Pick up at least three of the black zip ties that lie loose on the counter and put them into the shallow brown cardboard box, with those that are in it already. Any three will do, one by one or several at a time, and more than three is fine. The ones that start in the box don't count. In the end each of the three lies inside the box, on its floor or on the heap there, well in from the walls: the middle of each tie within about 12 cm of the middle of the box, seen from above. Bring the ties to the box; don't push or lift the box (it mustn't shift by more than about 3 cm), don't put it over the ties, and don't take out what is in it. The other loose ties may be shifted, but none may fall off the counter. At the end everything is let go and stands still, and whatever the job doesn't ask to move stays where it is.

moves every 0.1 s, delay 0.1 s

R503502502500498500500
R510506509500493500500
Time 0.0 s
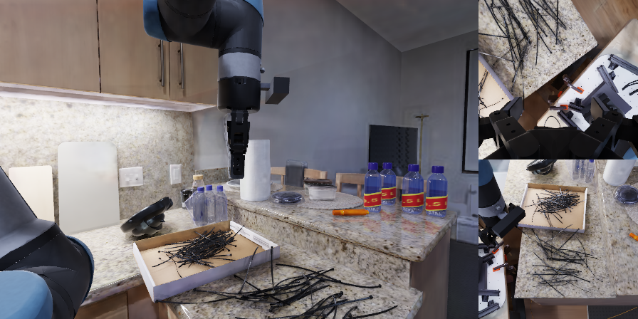C504 R501515352495600498504498400085

R520514519501485500500
R529523530501477500500
R536533540501470500500
R538542549501465500500
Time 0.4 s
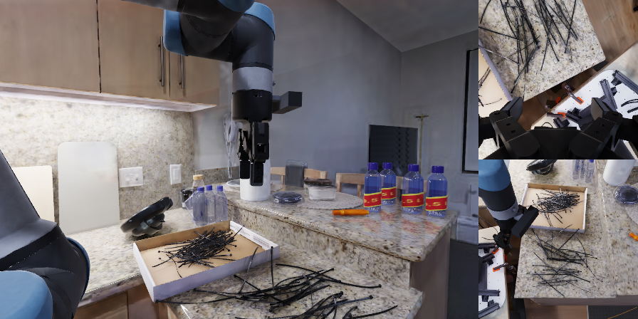C504 R509521359496600498524499403085

R537551556502461500500
R533560561502459500500
R527566564502457499500
R520571564501457499500
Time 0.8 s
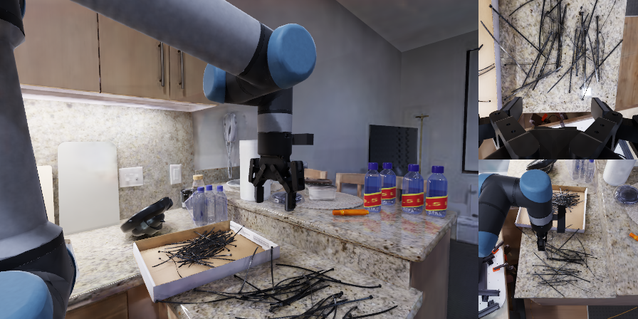C504 R522539379498600499566501425085

R512572561501458499500
R505571556501462500500
R499566549501466500500
R495557540500472500500
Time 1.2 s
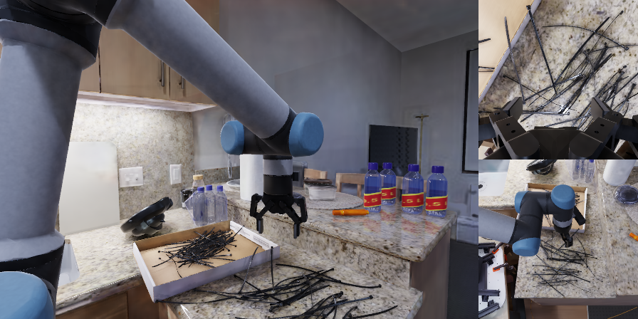C504 R527564401499600500594500467085

R494545529500478500500
R495529517500486500500
R497514507500494500500
R498504502
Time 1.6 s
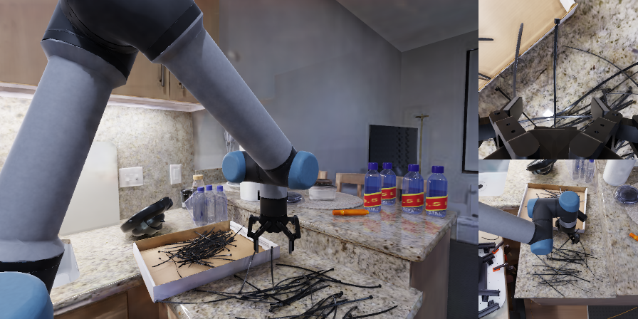C504 R525578411500600500600500491085

R498502500
R498502500
R498502500
R498502500
R498502499
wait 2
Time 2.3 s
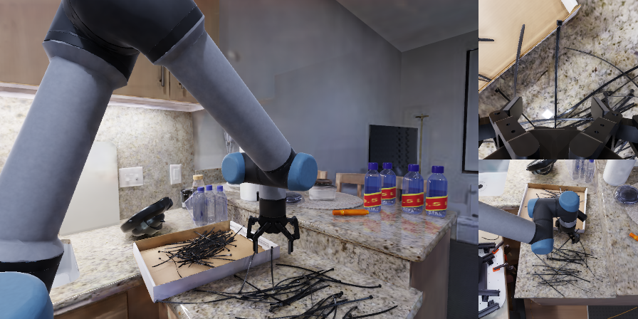C504 R525579411500600500600500492085

hold
hold
R500504500500500500460
R500508500500500500460
R499511500500500500460
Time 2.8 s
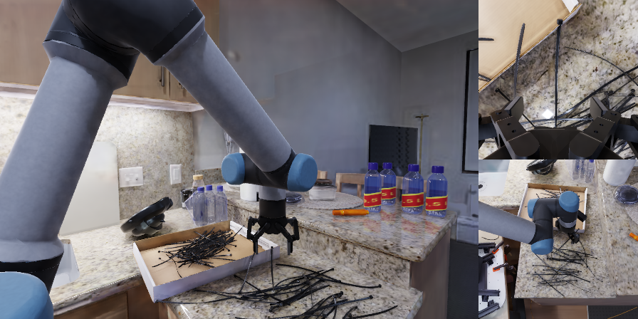C504 R525579411500600500600500492083

R499511500500500500460
R499508500500500500475
R500507500500500500485
R499507499
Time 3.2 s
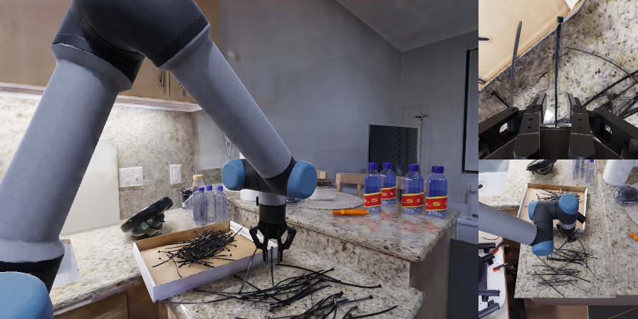C504 R525583411500600500600500492026

R499508499
R499508499
R500507500
R500507500
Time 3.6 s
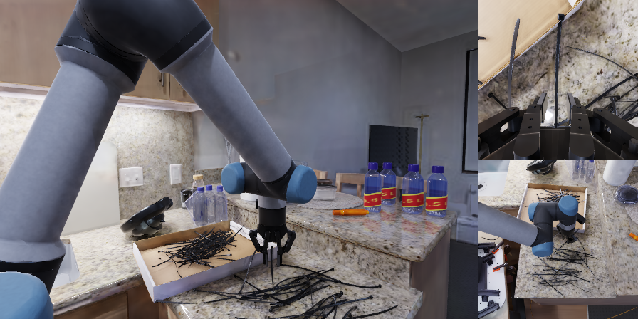C504 R525585411500600500600500492026

R499505500
R499505500
R499505499
R500506499
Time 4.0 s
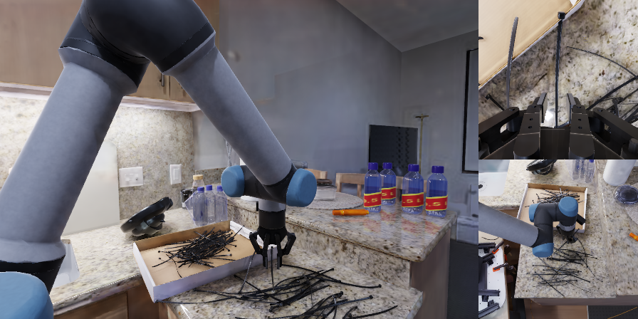C504 R525587411500600500600500492026

R500505499
R500504500
R500504500
R500504499
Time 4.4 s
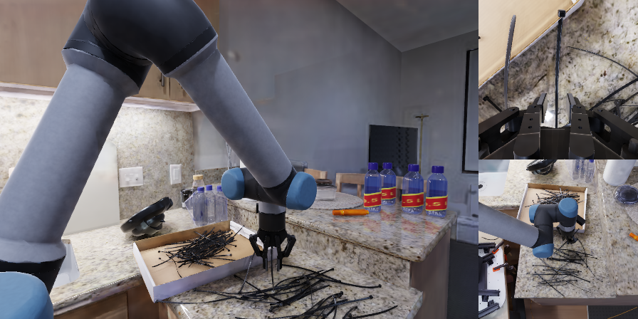C504 R525588411500600500600500492026

R500504499
R500504499
R500504499
R500504499
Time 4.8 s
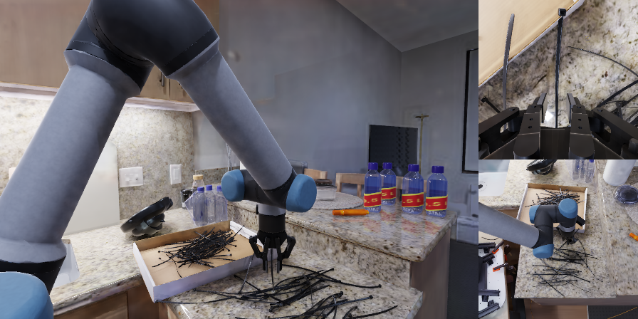C504 R525590411500600500600500492026

R500503499
R500503499
R500503499
R500504499
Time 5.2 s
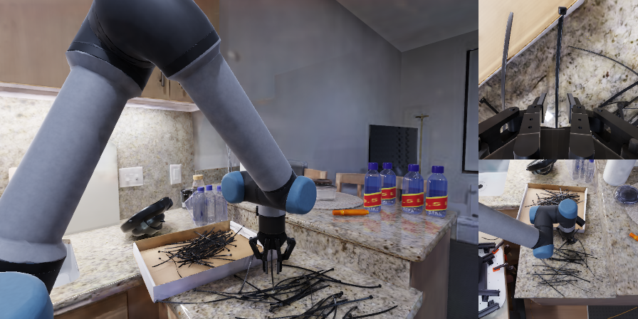C504 R524591411500600500600500492026

R501503500
R500502499
R500501499
hold
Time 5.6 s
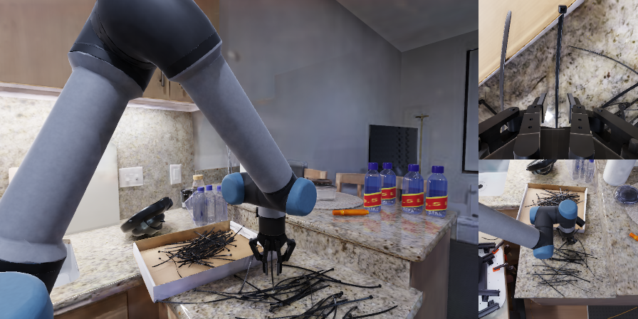C504 R524591411500600500600500492026

hold
hold
R501500500500500500474
R501500500500500500474
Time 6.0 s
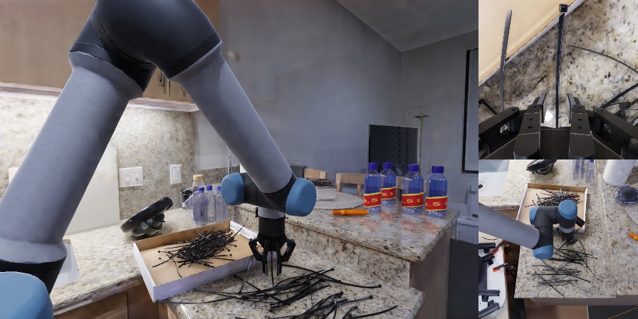C504 R524592411500600500600500492025

R501500500500500500477
R501500500500500500493
R501499500
hold
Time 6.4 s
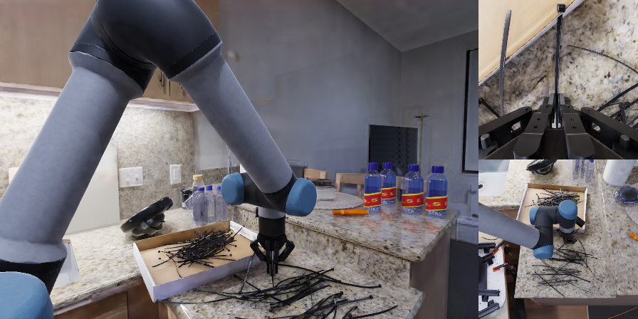C504 R524592411500600500600500492005

R500493500
R500487500
R500482500
R501482501
R501484501
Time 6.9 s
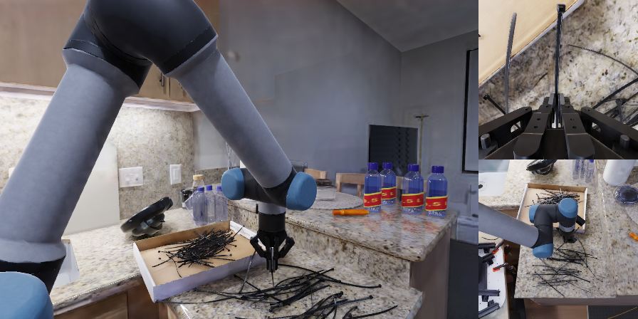C504 R524588411499600500600501492005

R501484501
R501482501
R501480501
R501480501
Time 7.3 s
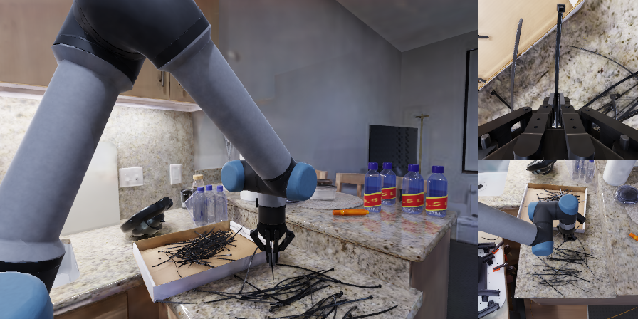C504 R524584411499600500600501492005

R501483501
R501489501
R501494501
R501497501
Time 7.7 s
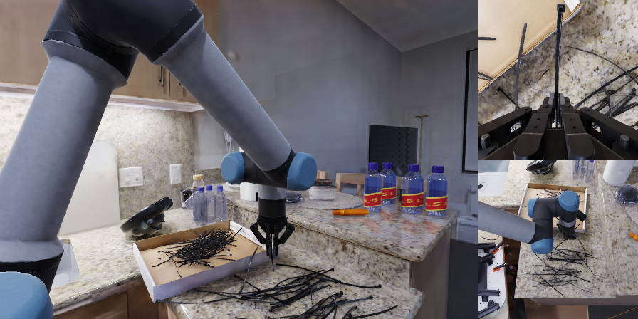C504 R524579411499600500600501492005

R500497501
R500497500
R500498500
hold
hold
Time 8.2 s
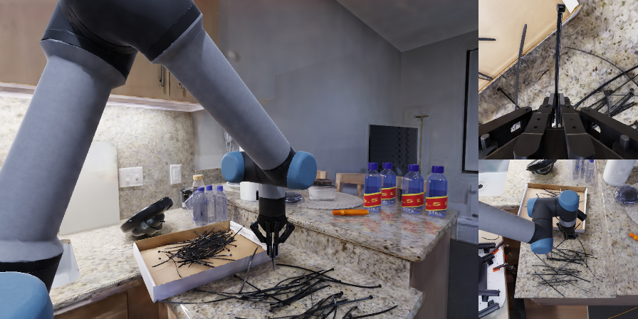C504 R525578411500600500600500492005

hold
R495499506
R482495521500502500496
R462491541500504500496
R440488558500506500496
R422487567500506500496
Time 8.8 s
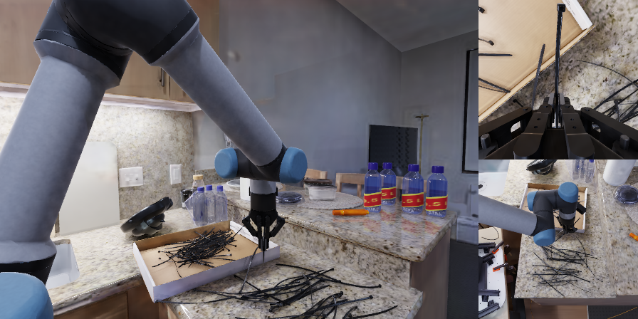C504 R519576417500600500599500489005

R410485568500507500496
R406485562499507501496
R409487551499506501496
R423490537499505501496
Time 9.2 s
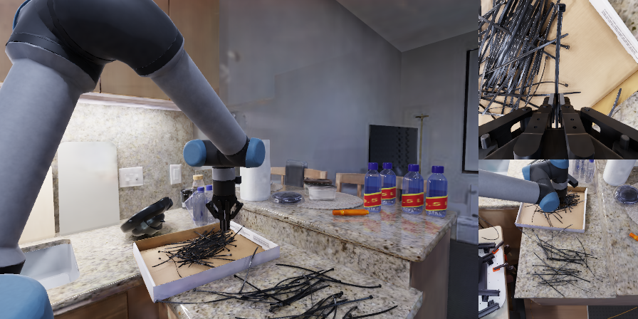C504 R489570441500600500598500481005

R448495522500503500496
R476499510
R493502503
R499503501
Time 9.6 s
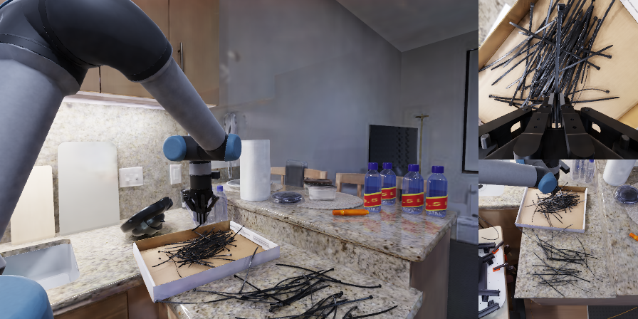C504 R469567451500600500597500476005

R499503501
R499502501
hold
hold
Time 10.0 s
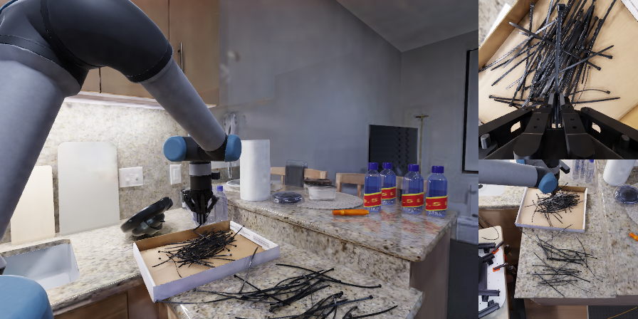C504 R468567451500600500597500477005

hold
R500519501
R500554501
R500569499
R499546498
R499515498
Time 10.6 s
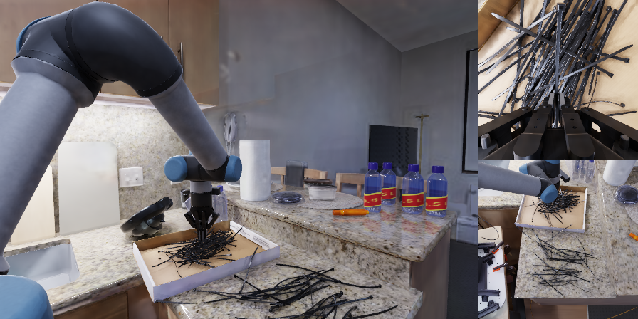C504 R468584451500600500597500477005

hold
hold
hold
R500499499500500500515
R500497499500500500515
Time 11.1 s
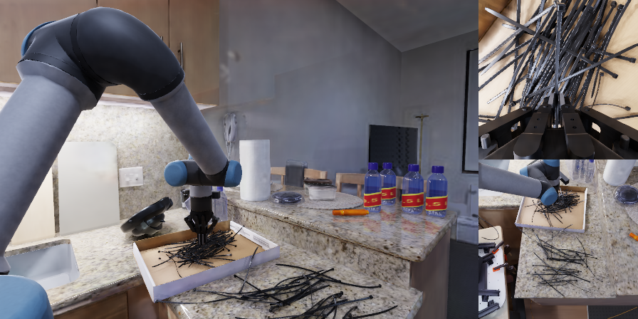C504 R468585451500600500597500477005

R500491499500500500515
R500485500
R501481500
R501480501
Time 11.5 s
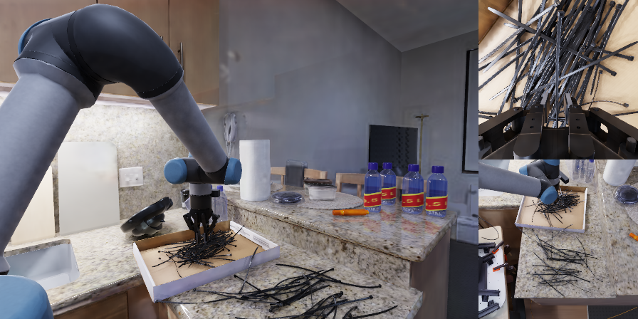C504 R468584451500600499597500477020

R501479501
R501479502
R501485501
R501491501
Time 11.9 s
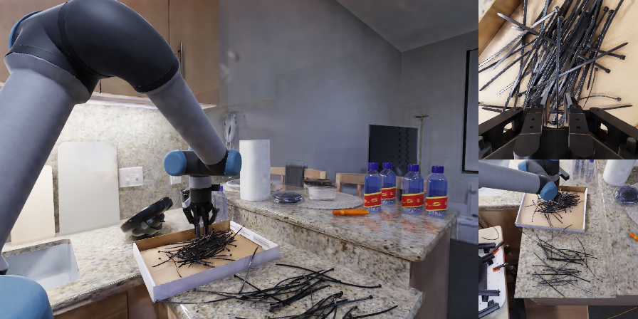C504 R468578451500600499597500477020

R501495501
R501495501
R501495501
R501497501
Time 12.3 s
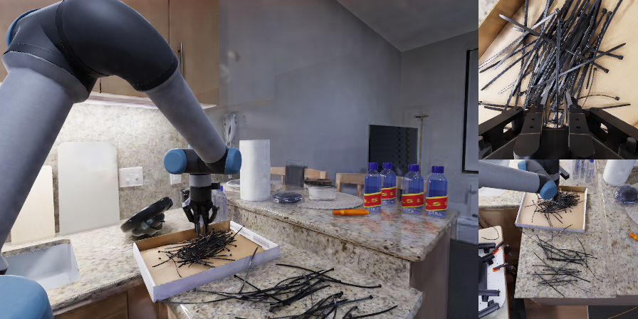C504 R468576451500600500597500477020

hold
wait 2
R512500492
R540501471500501500500
R573504441500503500500
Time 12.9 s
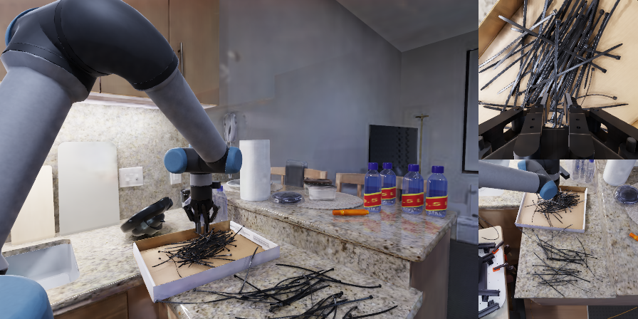C504 R471576449500600500597500477020

R591507415500504500500
R587509403500504500500
R568509409
R541507435
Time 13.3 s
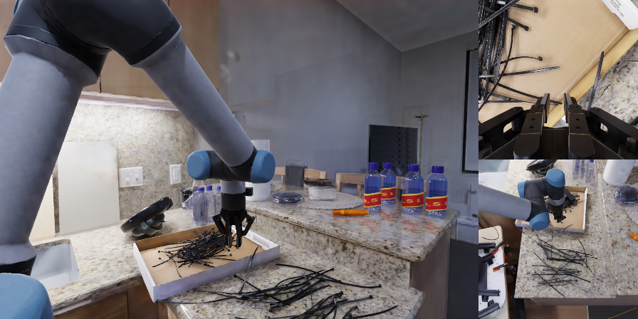C504 R500578421500600500596500472020

R517504469
R503502491
R499501499
R499502499
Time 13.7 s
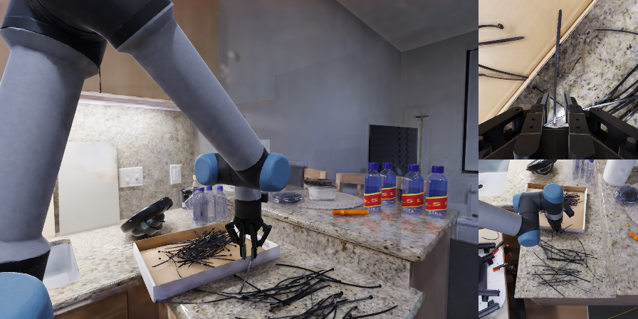C504 R508579409500600500596500472020

R499502499
R499502499
R499501499
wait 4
R500505500500501500500
R499508500
R499511500
R499509500
R499509500
R499506500499501500500
